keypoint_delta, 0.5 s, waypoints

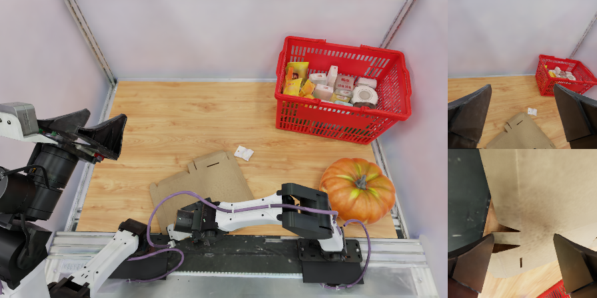R -63 922 256, -22 93 28, -34 -35 87, 88. L -236 402 305, 29 -18 94, 91 -26 -33, 90. Camera 952, -1 87 50, 100 2 0

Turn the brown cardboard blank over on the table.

R498501506502502497499498504 L500500500
